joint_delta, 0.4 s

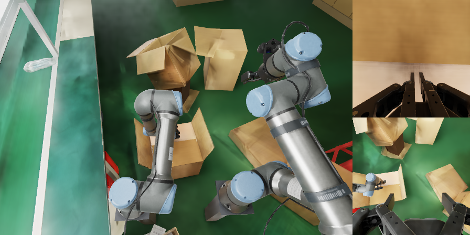R joints -72 -54 -111 -78 81 15, 375 -312 1162, 47 -1 -88, 0 -100 1, 88. L joints -98 -163 -99 -10 91 160, 536 51 375, -2 3 -100, -19 98 3, 11. Camera -176 49 1725, 56 -3 -83, -5 -100 0

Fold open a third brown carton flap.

L497491506502480535499
